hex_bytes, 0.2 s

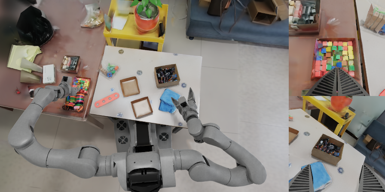R 223 1082 366, -7 61 79, 85 -38 36, 119. L -506 1252 469, 7 91 41, 99 -1 -15, 0. Camera 1329, -1 95 31, 100 1 0

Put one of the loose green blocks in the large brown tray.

80080080080080080000F8217F7838800800800D77
